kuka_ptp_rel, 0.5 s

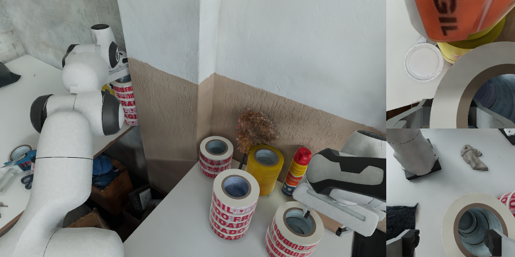R joints 10 -21 -6 -160 6 123 -113, 306 -266 219, -27 10 -96, 37 93 0, 77. L joints 17 53 9 -52 -7 114 14, 756 605 261, 13 6 -99, 81 -58 7, 34. Camera -126 -6 873, 73 19 -66, 26 -97 0

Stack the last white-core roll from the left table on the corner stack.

R: GRIP(78.0)
L: PTP_REL {A1 0.25, A2 -3.11, A3 0.23, A4 -1.79, A5 0.04, A6 -1.26, A7 0.70}
L: GRIP(0.0)
